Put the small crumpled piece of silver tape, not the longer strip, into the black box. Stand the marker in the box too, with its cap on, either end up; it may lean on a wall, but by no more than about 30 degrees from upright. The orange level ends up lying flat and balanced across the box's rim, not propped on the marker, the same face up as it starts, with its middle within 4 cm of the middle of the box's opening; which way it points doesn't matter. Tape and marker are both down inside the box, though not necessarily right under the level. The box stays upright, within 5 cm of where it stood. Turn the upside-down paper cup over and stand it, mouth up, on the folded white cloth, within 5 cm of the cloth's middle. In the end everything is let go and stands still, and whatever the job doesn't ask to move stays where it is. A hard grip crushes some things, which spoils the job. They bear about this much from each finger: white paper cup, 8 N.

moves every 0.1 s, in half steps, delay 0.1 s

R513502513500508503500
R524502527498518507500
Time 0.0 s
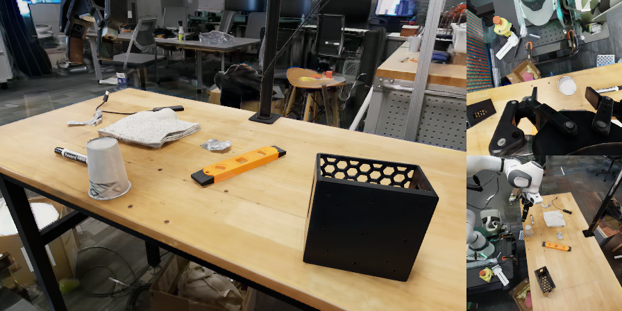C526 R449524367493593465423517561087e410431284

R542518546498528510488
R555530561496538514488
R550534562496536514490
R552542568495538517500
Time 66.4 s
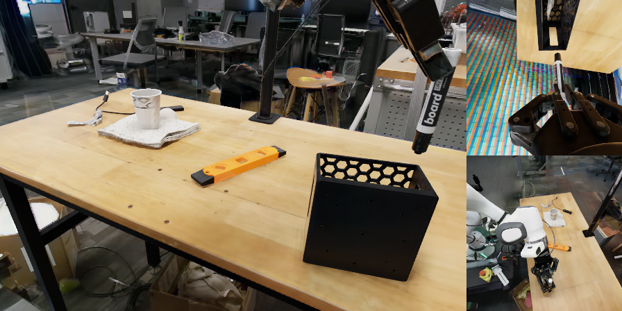C526 R557516335563576484524500597017e422432284

R496500498
hold
hold
hold
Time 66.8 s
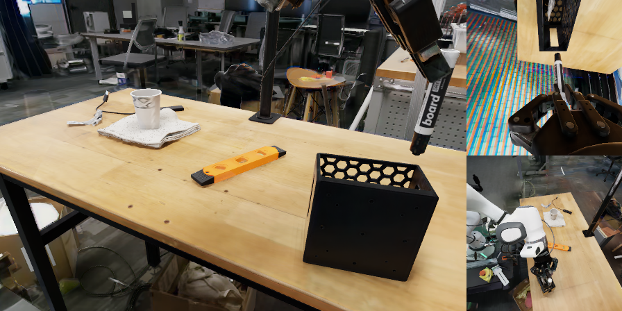C526 R556516335563576484524500597017e422432284

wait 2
R500516500
R498530501
R500558500
R503582503
R506572508
R512582508
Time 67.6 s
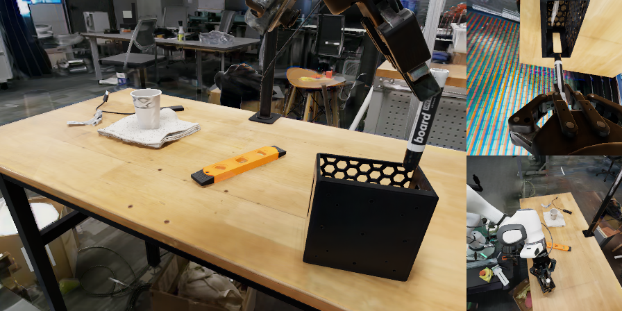C526 R554523334563576483524502597017e423432285

R515586509
R516572507
R516578507
R516578507
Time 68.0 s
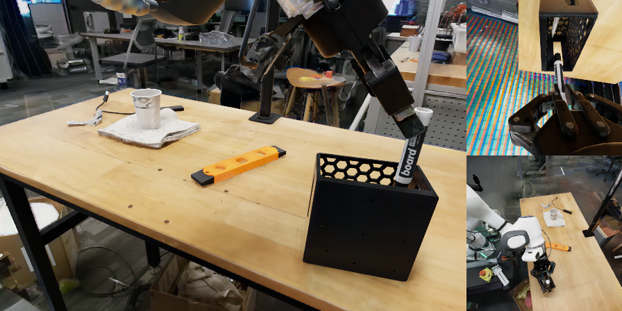C526 R554533334563576482524502597017e427433288

R516574507
R515570506
R515562506506500501490
R515548506506500501490
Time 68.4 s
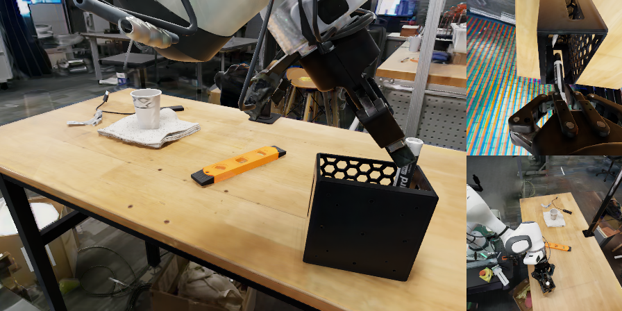C526 R554542335563576482524502597017e431434290

R515542506506498501490
R515536506506498501490
R515534506
R515532506
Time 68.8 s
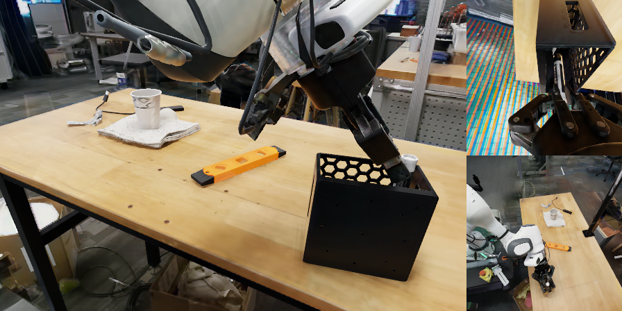C526 R554547334563576483524502597017e434435292

R513526507
R515524506508500514490
R518524506511500527490
R519520505512500531490
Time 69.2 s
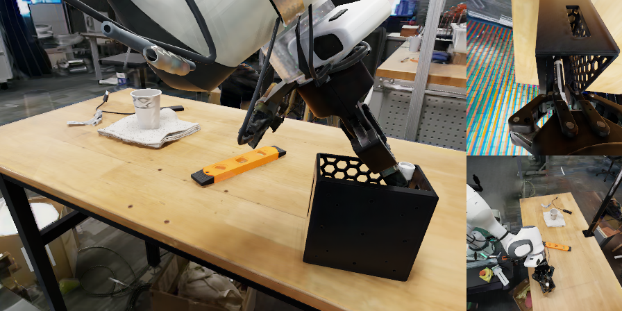C526 R554550334561578483525501597017e435435293

R525516508511496530490
R524514511508496519490
R521514514506496511490
R521514514504496505514
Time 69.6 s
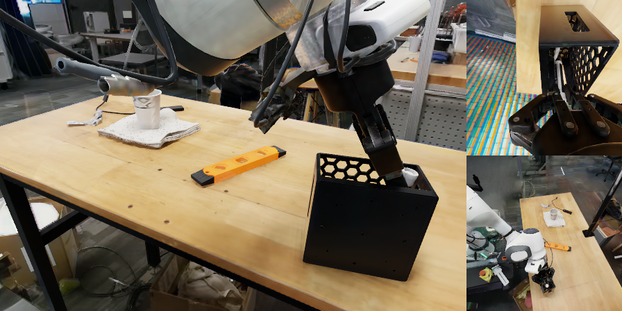C526 R554551333550585486526501597017e436436293

R518514513503496503509
R520512512503496503509
R520512512
R519510508
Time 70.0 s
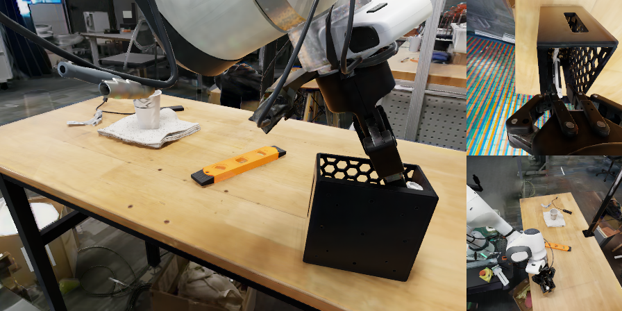C526 R554551334549586487525501597025e437436293

R515508506
R509506505
R503502503
hold
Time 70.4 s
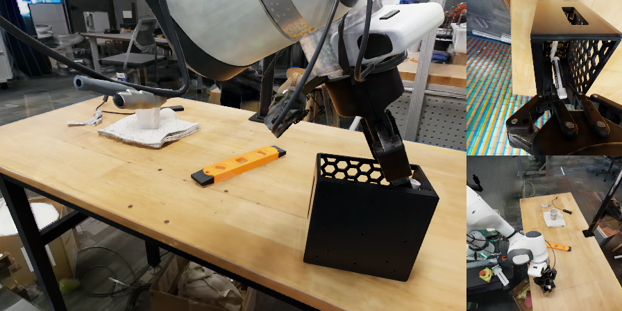C526 R557553335549587488524500597025e440437294

R496496501
R496496498
R496496498
R496496498
R496496498
R496496498
R496496498
R496496498
R496496498
R496498498
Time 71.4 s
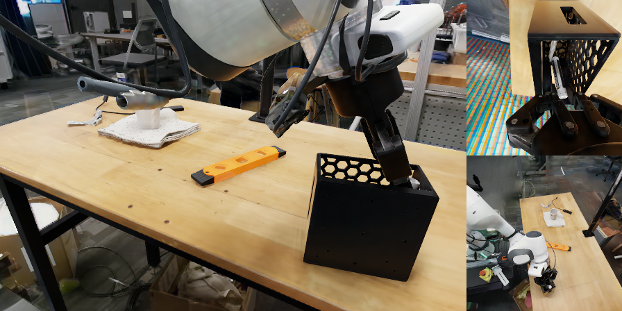C526 R557553335549587488524500597025e440437294

R496500498
R495502497
R495502497
R495502497
R496502498
R496500498
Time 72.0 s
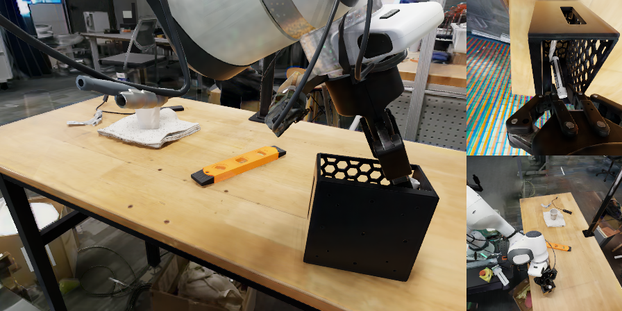C526 R557553335549587488524500597025e440437294

hold
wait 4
R496472501
R491442502
R484398503
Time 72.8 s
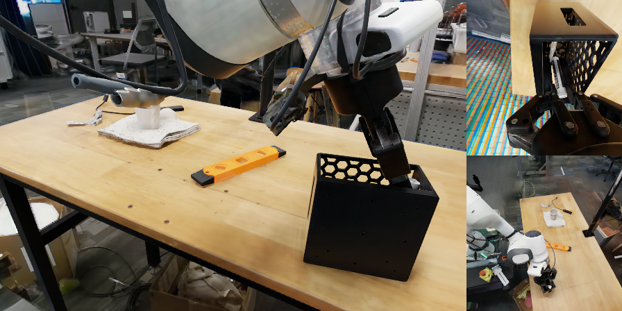C526 R556551335549587489524499597025e438436293

R477366503
R461396529498490507538
R449440551499480511538
R449486561500476516536
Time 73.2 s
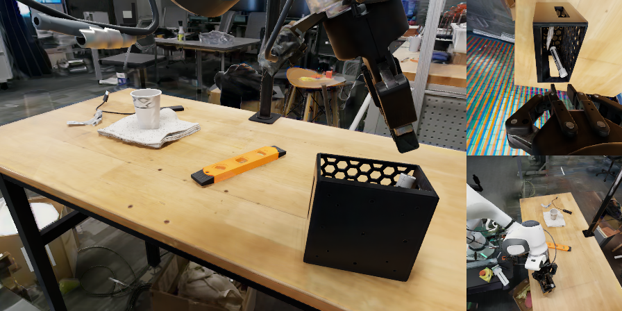C526 R553535337548587490522499598032e430434289

R447520565499472518526
R449532567498470520518
R450532569497470518508
R451532573497468518500
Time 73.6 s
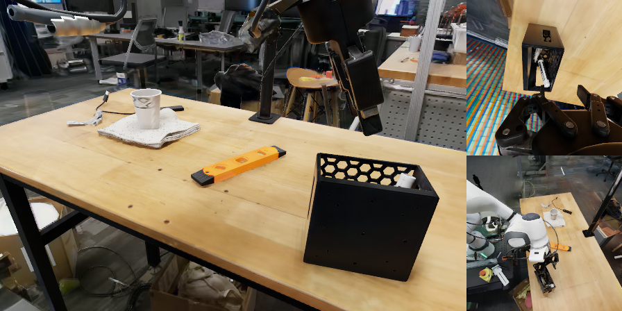C526 R545536348542591498508499600064e427433289

R451534576497468518500
R453536576497468518500
R455538578495468519500
R456538579495468519500
